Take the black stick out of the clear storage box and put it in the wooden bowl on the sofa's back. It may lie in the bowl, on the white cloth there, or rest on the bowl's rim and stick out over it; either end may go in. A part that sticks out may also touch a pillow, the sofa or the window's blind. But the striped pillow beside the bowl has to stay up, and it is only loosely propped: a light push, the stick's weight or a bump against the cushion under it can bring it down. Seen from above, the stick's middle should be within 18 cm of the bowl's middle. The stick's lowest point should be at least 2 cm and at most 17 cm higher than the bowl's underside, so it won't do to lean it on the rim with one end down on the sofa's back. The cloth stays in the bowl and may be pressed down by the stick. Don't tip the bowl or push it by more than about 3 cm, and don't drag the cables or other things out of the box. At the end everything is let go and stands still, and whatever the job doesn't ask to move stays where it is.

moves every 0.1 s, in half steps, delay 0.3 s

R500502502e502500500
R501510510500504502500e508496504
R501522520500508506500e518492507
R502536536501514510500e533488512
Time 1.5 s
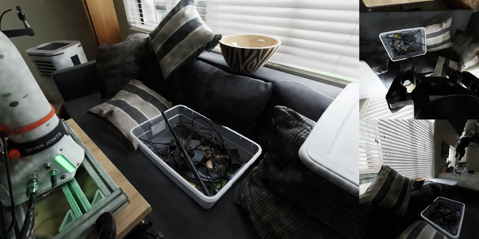C538 R474505408501595531444475579087e377448317

R503552552501518516500e547482519
R502566564499524520500e560480526
R500582574499528524500e570476536
R497596582498534526500e579476547
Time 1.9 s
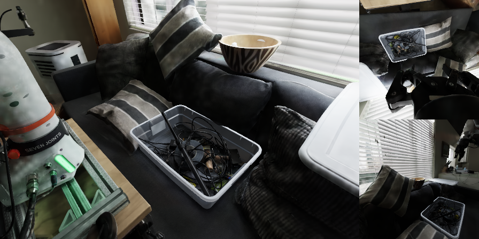C538 R474508410500595530447474581087e379447318

R493610589496540528500e584478557
R487622591492544529500e586480569
R479636591488548529500e587484581
R473648588484552527500e586488593
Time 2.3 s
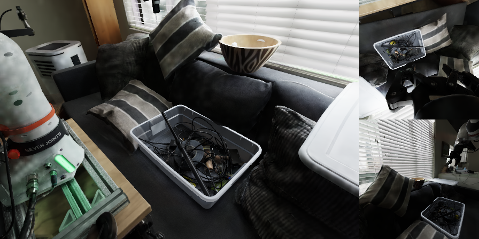C538 R473520420494596529461471588087e388444323

R465658582479556525500e580494605
R460668575477560523500e573500616
R456676563473562520500e566508626
R453682549471566514500e554516635
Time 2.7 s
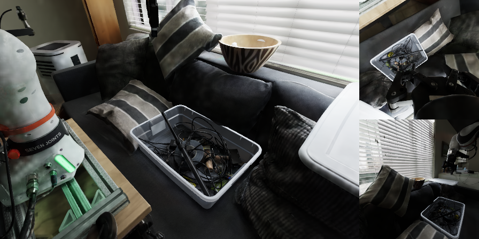C538 R470541433487596524487474596087e399441334

R452686535469566510500e542526640
R451686521468568504500e529534645
R452682507468568498500e515542645
R457678493467568490500e495550649
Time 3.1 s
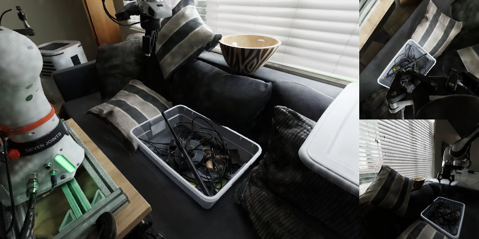C538 R462567441484598515518488598087e408442351

R467672478467568482500e477558648
R480662465468566476500e464566642
R493646456472562470500e454572633
R507630449478558463500e443576622
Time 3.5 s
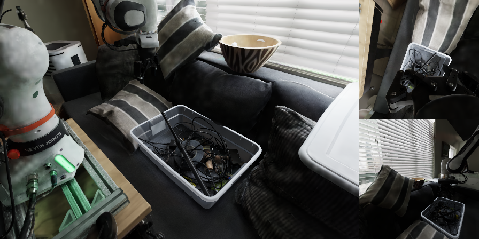C538 R454594441488599503548504587087e411448371

R517614445482556459500e434580610
R525598444487552457500e428582599
R533582446491546454500e423582587
R541566449495542454500e420582575
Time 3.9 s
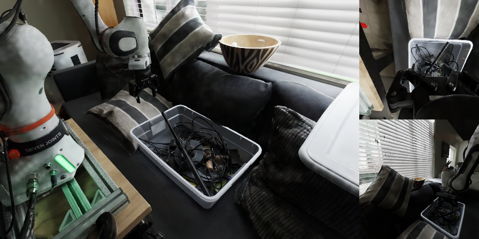C538 R451616434501599490573506568087e405458390

R545550453499536456500e420580563
R550536461501532456500e421576551
R550524467503528458500e424570541
R546514473506524462500e432564532
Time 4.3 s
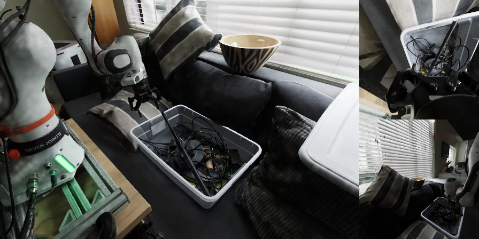C538 R454628425519597482586493550087e395469402

R543506479508518467500e439556524
R537500486508514471500e449546517
R529498490507510478500e461536510
R522496495505508484500e472524506
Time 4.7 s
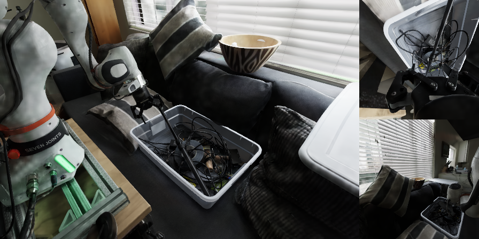C538 R460633420534592479589475538087e385479409

R514494497503506490500e482512503
R510492499504504494500
R506492502
R504492502
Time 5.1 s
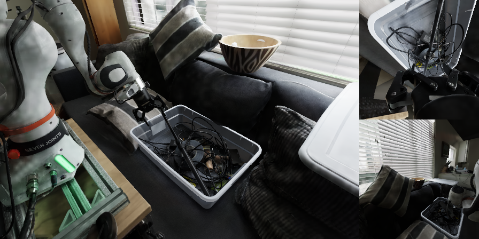C538 R464634418543588480588465533087e380484411

R502492502
R502494500
R500496500
hold
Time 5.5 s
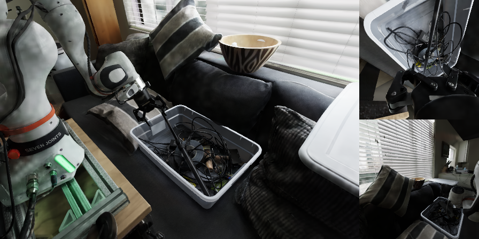C538 R465633418544588480587463532087e379485411

hold
hold
hold
hold
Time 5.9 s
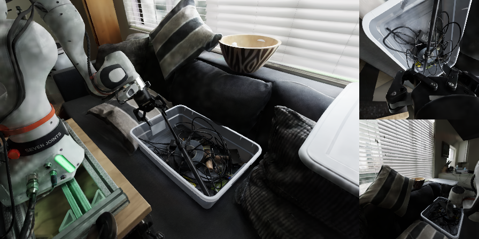C538 R465633418545587480587462531087e379485411

R508518498500500502468
R518538493500500502468
R531566488500500502470
R543592485498500502479
R555606489498500502488
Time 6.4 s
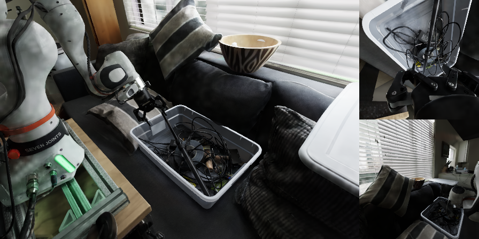C538 R465633418545587481587462532081e380486412

R562612492
R564608494
R562604496
R558596499
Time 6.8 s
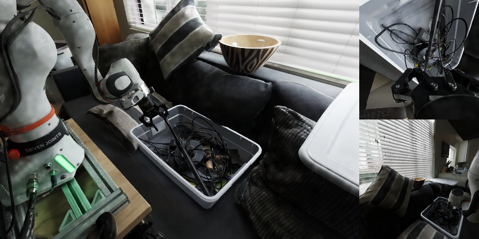C538 R470641415544588480588463531055e387492416

R554590501
R546584501
R538578500
R532574498
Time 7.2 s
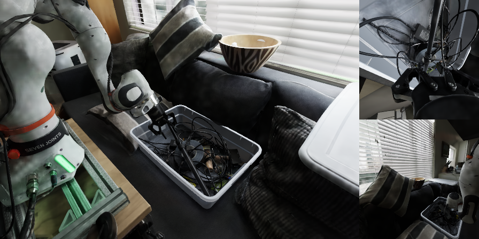C538 R479653413544587480588462530055e397503420

R528572498
R526570496
R526568496
R518556497
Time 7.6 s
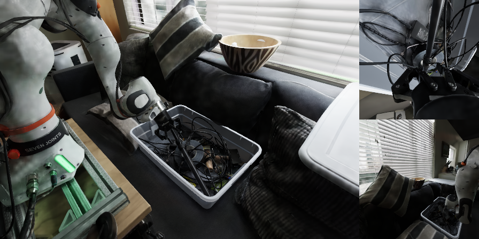C538 R485660413545587480588462530055e403511422

R510544499
R502534502
R498528502
R498522502
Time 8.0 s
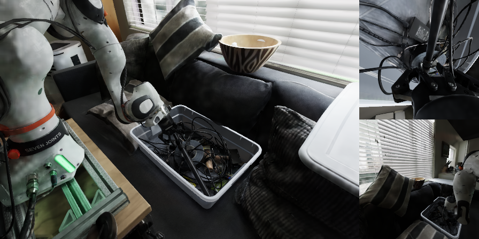C538 R488666412545587480587462530055e407516422

R500514500
R502506498
hold
hold
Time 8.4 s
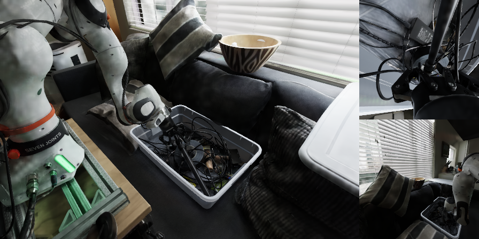C538 R488669412544588480588463532055e409519422

hold
hold
hold
hold
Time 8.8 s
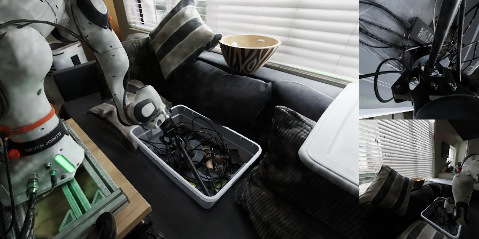C538 R489670412544588480588464532055e410520422

hold
hold
hold
hold
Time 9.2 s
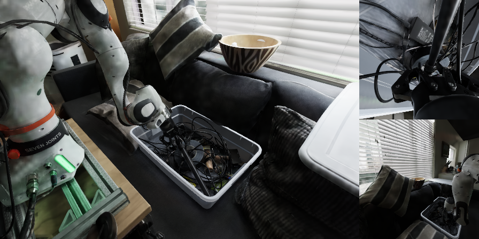C538 R489670412544588480588464532055e410520422

hold
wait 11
R500498500500500500460
R500498500500500500460
R500500500500500500460
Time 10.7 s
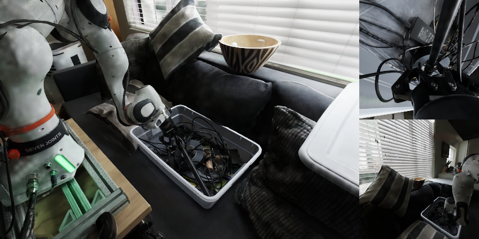C538 R488670412544588480588464532055e409519422

R500500500500500500460
R498502500500500500466
R498502500500500500468
R498502500500500500468
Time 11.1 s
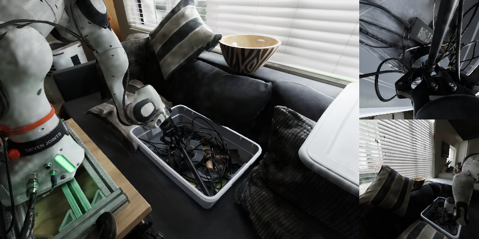C538 R489669412544588480588463532034e409519422

R498502500500500500468
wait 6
R496484498
R492464496500498500490
R482438493500494500490
R473414490500490500490
R471390486500488500490
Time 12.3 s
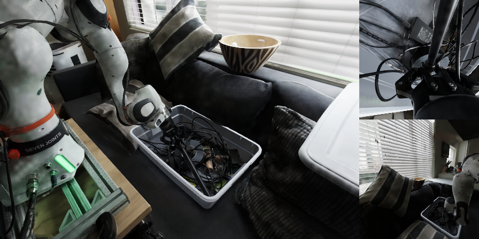C538 R488669412544588480588463532033e409518422

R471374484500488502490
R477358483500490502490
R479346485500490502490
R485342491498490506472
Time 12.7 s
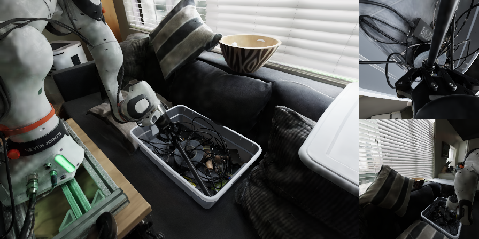C538 R484661411545587482586463535033e406511421

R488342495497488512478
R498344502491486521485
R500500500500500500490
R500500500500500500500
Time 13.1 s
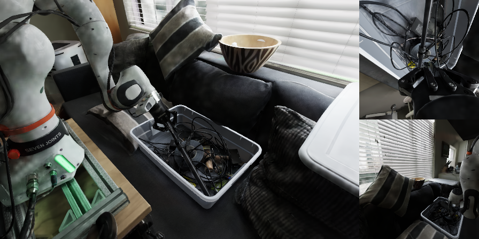C538 R483641410547587484584462540013e401494418

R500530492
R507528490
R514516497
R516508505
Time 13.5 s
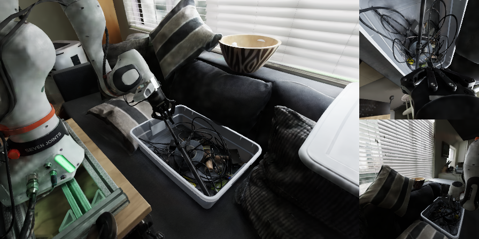C538 R481631411544588484584466543000e399482412

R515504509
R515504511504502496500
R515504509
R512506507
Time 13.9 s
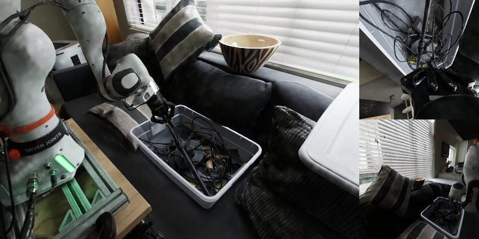C538 R481633408545588483583466544000e398484413

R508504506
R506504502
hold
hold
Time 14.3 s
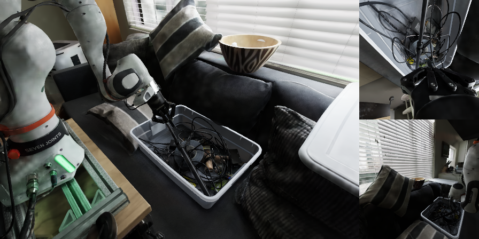C538 R482633410546587484583464543000e398485414

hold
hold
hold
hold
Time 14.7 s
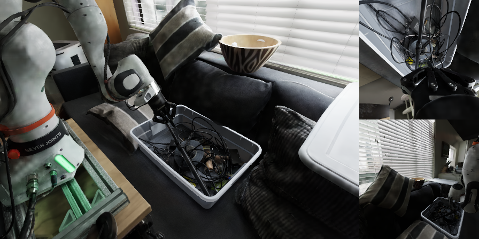C538 R483633410547587484583464543000e398486414

hold
R484516507502502502518
R475534512502506502518
R461554518504510502535
R457568523504512502527
R465582520504512500535
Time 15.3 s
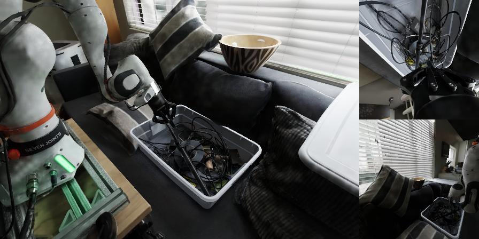C538 R482634410546587484583464542007e398487415

R477590517502512500527
R506590508500510498518
R534586502500508498510
R552578497500506498500
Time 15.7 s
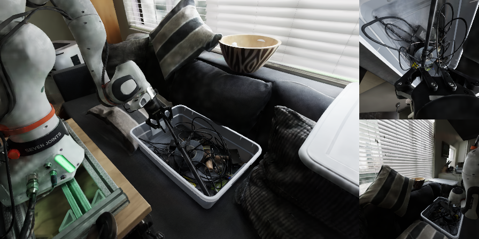C538 R475643414543589484586464537041e397492417

R560572494
R554564495
R544560495
R536556498
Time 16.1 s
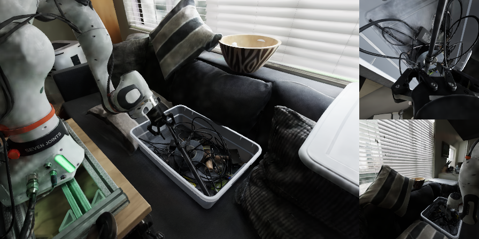C538 R477654414543589483587464533055e401502420

R530552498498494500500
R528550498498494500500
R528548496498494500500
R522536497498494500500
